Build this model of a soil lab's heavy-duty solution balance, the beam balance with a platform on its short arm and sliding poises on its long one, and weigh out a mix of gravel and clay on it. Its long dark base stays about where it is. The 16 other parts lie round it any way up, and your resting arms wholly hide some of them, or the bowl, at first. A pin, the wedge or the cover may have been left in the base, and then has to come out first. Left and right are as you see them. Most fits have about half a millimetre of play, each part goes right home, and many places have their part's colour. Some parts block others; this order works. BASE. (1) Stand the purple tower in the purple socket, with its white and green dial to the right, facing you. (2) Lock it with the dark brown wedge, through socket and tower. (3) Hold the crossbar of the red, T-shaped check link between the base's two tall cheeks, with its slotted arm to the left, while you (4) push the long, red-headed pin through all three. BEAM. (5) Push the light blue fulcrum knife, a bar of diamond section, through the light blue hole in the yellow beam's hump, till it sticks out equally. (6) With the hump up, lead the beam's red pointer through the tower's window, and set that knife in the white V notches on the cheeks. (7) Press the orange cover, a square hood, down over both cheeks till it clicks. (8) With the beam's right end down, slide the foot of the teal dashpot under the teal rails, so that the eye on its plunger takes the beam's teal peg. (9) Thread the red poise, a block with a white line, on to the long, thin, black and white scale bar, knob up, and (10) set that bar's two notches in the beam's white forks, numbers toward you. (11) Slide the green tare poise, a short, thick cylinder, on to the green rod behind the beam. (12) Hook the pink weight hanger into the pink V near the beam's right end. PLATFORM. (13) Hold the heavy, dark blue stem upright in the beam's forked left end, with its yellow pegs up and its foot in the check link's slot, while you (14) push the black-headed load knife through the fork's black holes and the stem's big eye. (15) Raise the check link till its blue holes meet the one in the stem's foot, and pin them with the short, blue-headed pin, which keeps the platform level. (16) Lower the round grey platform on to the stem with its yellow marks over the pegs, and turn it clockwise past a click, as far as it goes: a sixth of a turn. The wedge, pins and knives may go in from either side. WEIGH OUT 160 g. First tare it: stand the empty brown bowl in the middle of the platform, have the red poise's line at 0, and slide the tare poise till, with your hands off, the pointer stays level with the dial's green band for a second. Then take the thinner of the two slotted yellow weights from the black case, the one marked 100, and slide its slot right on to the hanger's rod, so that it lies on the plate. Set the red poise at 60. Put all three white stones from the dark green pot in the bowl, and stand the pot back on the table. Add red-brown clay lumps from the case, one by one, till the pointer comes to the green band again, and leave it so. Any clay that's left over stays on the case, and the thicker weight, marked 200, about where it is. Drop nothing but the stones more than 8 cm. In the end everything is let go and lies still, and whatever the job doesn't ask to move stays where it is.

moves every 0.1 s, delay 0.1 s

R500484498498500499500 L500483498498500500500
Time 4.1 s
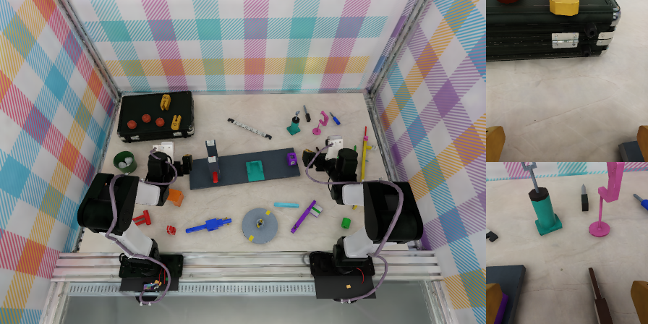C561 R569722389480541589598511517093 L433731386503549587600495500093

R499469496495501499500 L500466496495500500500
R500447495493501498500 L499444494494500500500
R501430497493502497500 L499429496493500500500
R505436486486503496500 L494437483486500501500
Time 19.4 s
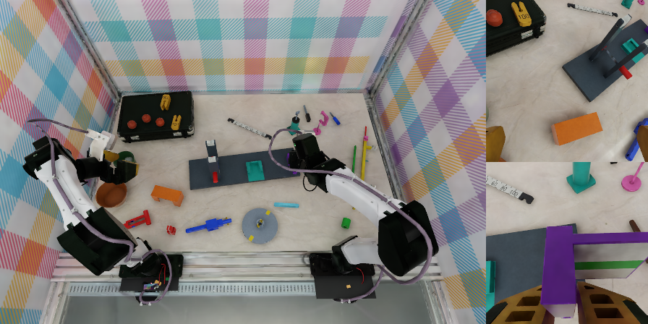C561 R546712377494570571600504505014 L413683353553564556583474450093

R496461531526495499490
R496464529525495499490
R497469527524496500490
R499477523520498500490
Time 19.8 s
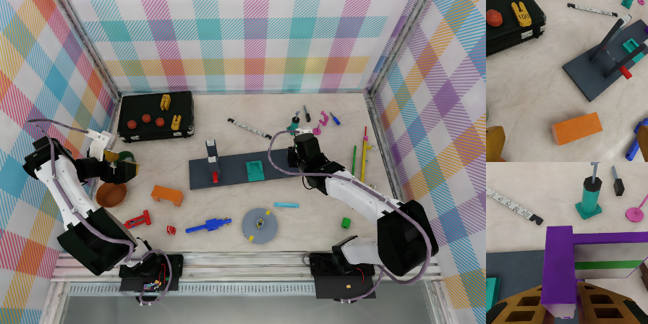C561 R544709381491562578599501511014 L413683353553564556583474450093

R499481520517499501490
R500483518515500502490
R501483517513501502490
R501484515512501502490
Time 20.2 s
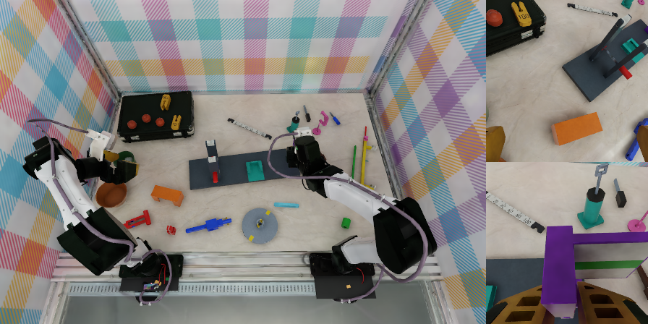C561 R544710383489557582599499514014 L413683353553564556583474450093

R501487514511501502490
R502489513510501502490
R502489512510501502490
R503489510509501501490
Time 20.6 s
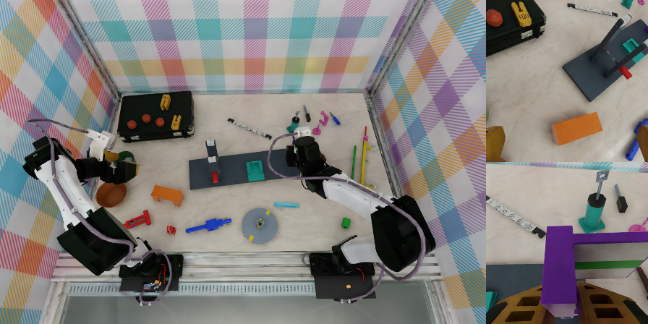C561 R543710384489554583599499514014 L413683353553564556583474450093

R503489509508501501490
R503489509507501501490
R503489509507501501490
R503489509507501501490
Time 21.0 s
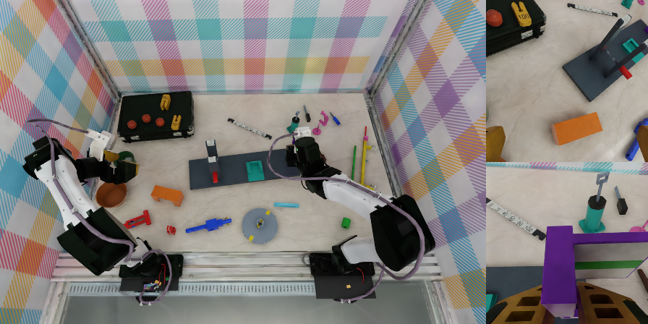C561 R543710385489553584599500514014 L413683353553564556583474450093

R503489508507501501490
R501490507506501501490
R500490506505501501490
R499490505504501501490
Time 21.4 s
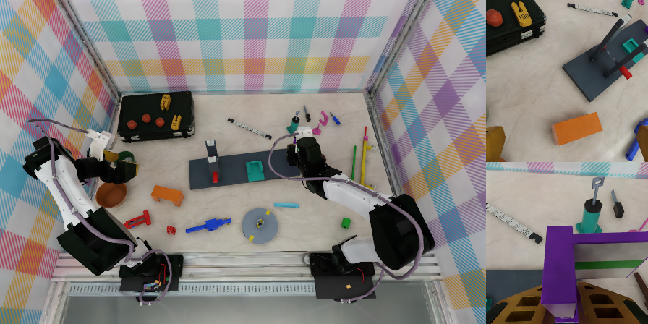C561 R544710386489551585599499513014 L413683353553564556583474450093

R499491503503500501490
R499493502
R499495501
R499496501
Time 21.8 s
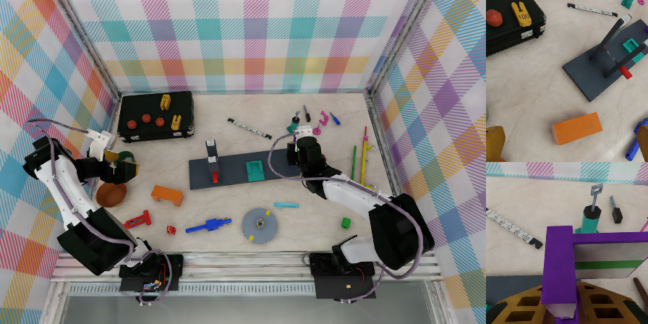C561 R544708386489549587599499513014 L413683353553564556583474450093

R499496501
R499496501
R499497501
R499497501
R499497501
R499497501
R499497501
R499497501
R499497501
R499497501
R500499500
R500502500
R501505500499500500490
R501507500
R501507499
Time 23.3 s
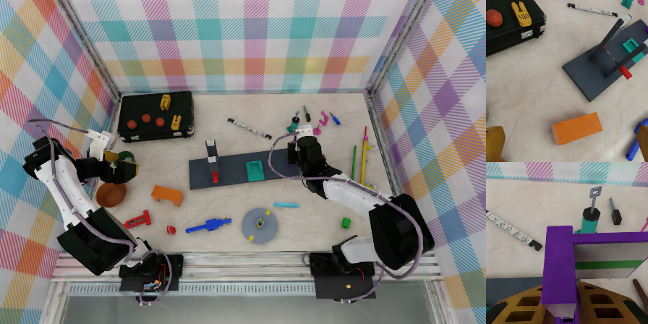C561 R545708387490548587599499512014 L413683353553564556583474450093

R500507499
R499508499
R499508499
R499508498
R499508498
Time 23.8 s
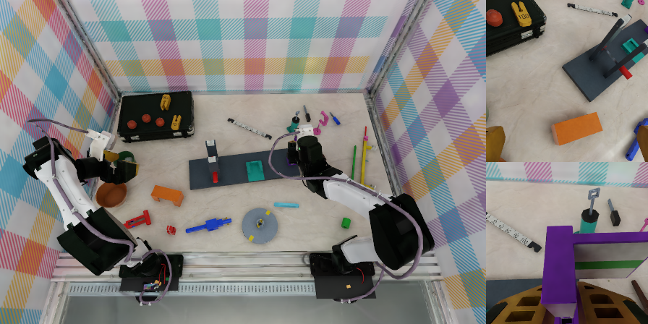C561 R545707387490548587599499512014 L413683353553564556583474450093

R499509498
R499509498
R500508497497499499490
R500507497
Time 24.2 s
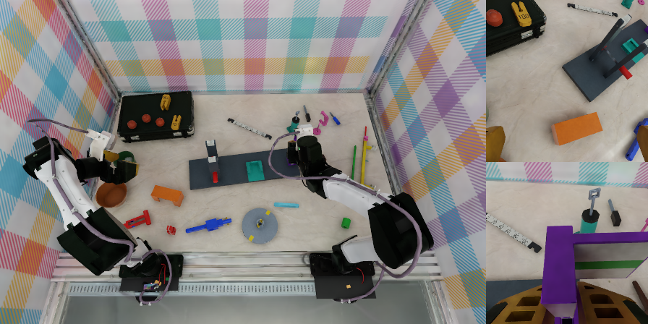C561 R545708388490548587599499512014 L413683353553564556583474450093

R500506497
R501506497
R501505497
R501505498
R501503498
R501503498
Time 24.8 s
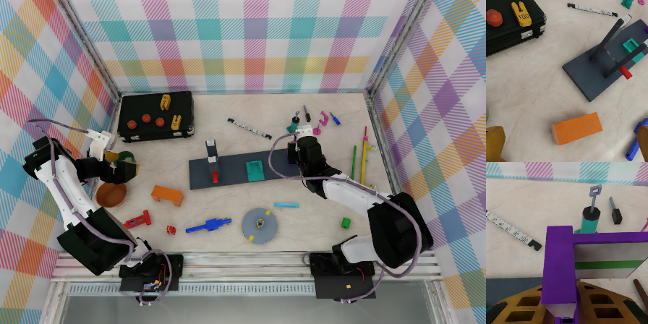C561 R545709387489548587599499513014 L413683353553564556583474450093

R501503498
R501503499
R501502499
hold
hold
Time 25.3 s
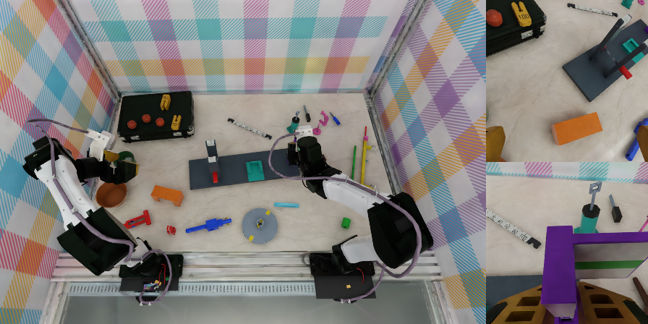C561 R545709387490549586599499513014 L413683353553564556583474450093

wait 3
R500500500
R499501500
R499502500
R499503500
R499503501
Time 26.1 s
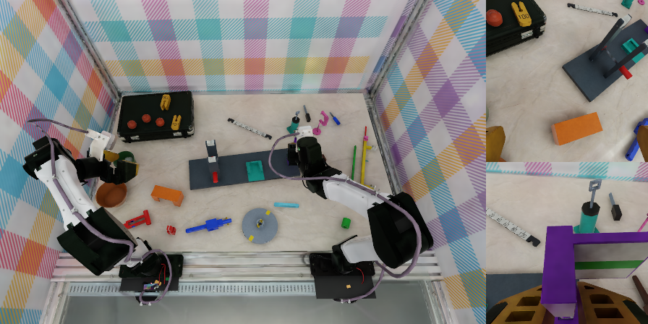C561 R545710387490550586599498513014 L413683353553564556583474450093

R499503501
R499503501
R499502501
R499502501
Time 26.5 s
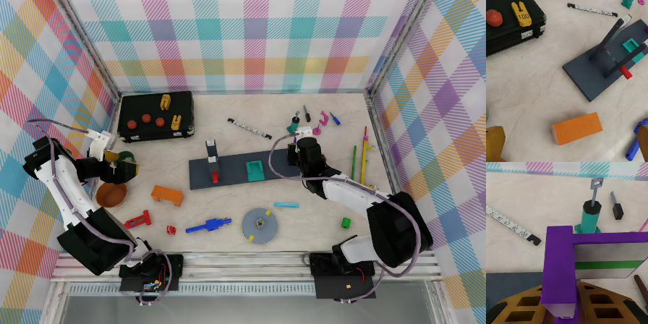C561 R545711386489550586599499513014 L413683353553564556583474450093

hold
hold
hold
hold
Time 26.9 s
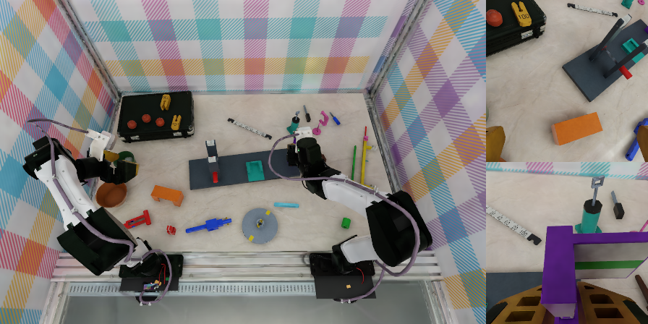C561 R545711387489550586599499513014 L413683353553564556583474450093

R500501500
R500504500
R500507501
R500509501
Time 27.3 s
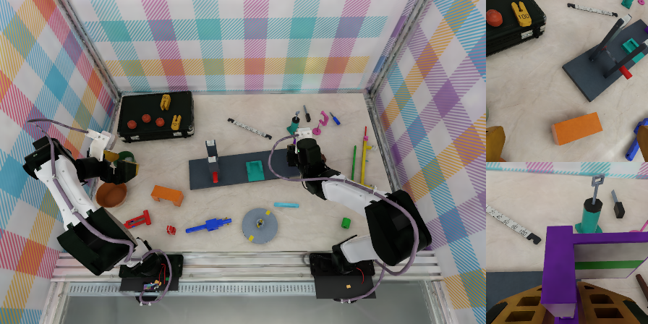C561 R545712387489550586599499513014 L413683353553564556583474450093

R500509501
R500508501
R500505501
R499505501
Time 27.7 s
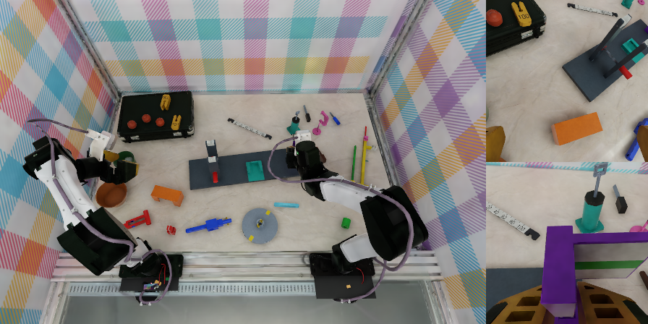C561 R545716387489550586599499513014 L413683353553564556583474450093

R499505501
R500504501
R500504501
R500505501
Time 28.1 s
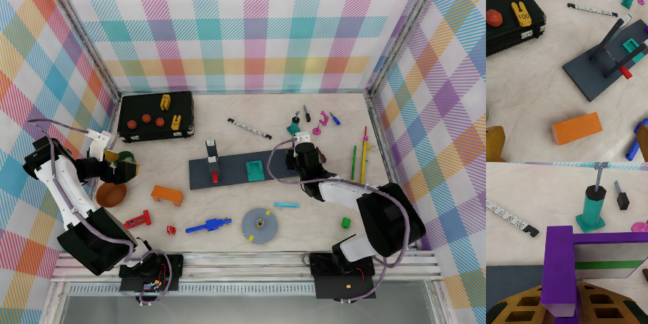C561 R545718387489550586599498513014 L413683353553564556583474450093

R500505501
R500502501
hold
R500502501
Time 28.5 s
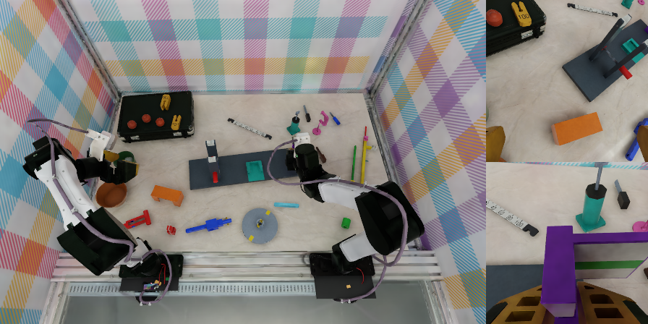C561 R545719387489550586599499513014 L413683353553564556583474450093

R500502501
R500502501
R500502501
R501502501
R500502501
R500502501
R500502501
R500502501
R500502501
R500502501
R501502501501500500516
R500502501501500500516
R500497494500500500513
R499487488
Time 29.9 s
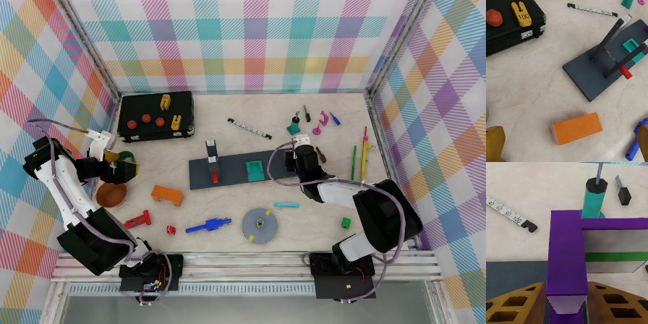C561 R545721386489551585599498513028 L413683353553564556583474450093

R501481484
R501480482
R502484483
R504490484
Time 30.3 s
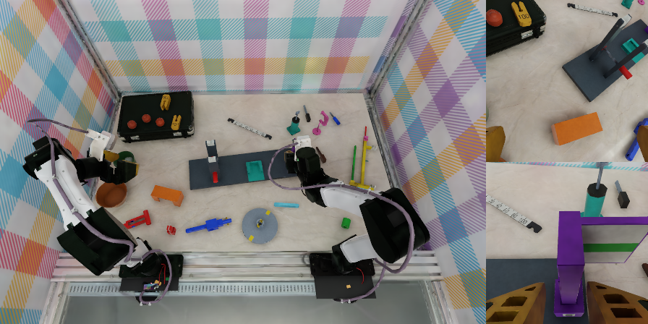C561 R544717383488549587599499515028 L413683353553564556583474450093

R504494485
R504494486
R504492487
R504492487
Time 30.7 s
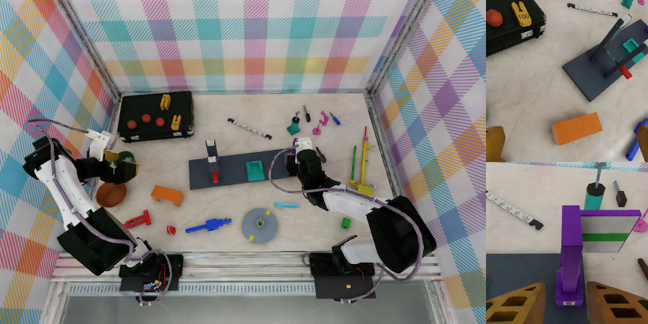C561 R545716380488549586599498515028 L413683353553564556583474450093

R504492489
R503495491
R503496493
R502496494
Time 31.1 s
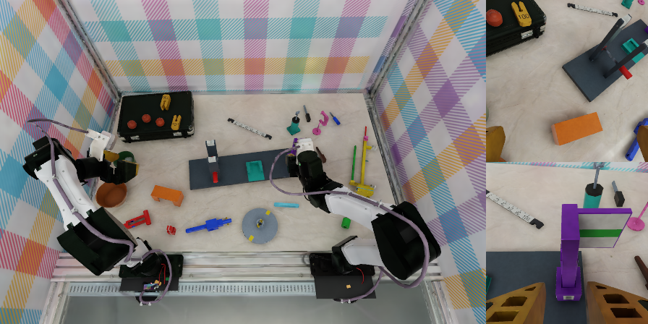C561 R545715378488549586599498514028 L413683353553564556583474450093

R502496494
R502495495
R502495496
R502498498
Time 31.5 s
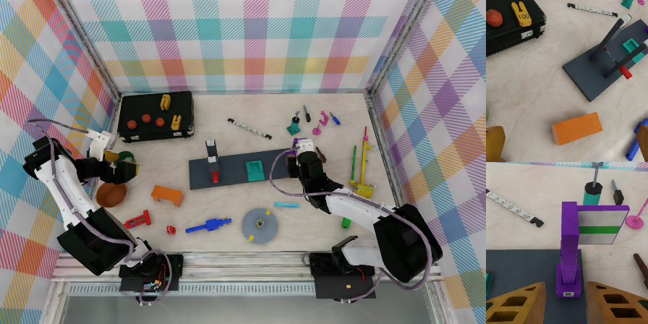C561 R545714377489549586599498514028 L413683353553564556583474450093

hold
hold
hold
hold
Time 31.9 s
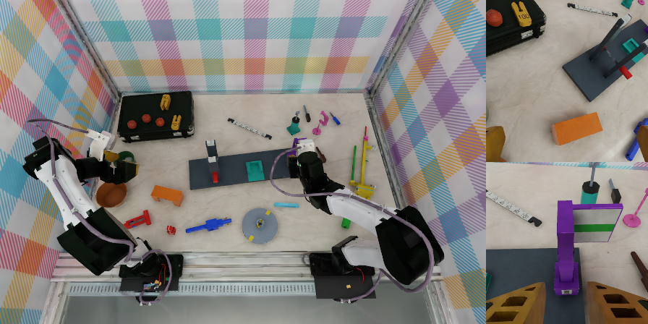C561 R546714377490550586599498513028 L413683353553564556583474450093

hold
R508499495498500501505
R516500489496501501505
R529505486494500500500
R537512486492498500500
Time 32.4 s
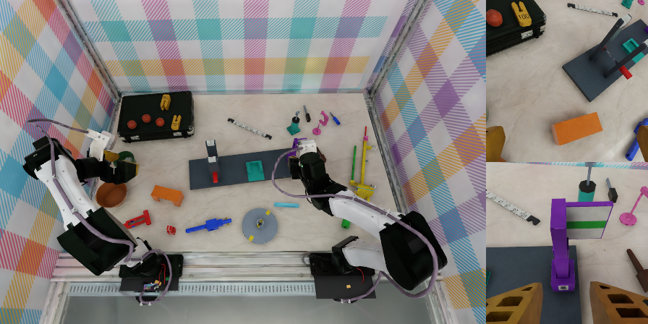C561 R549713375490550586599499512033 L413683353553564556583474450093

R531517489492496500500
R526523493492491499500
R523525498493487499500
R522523501495487499500
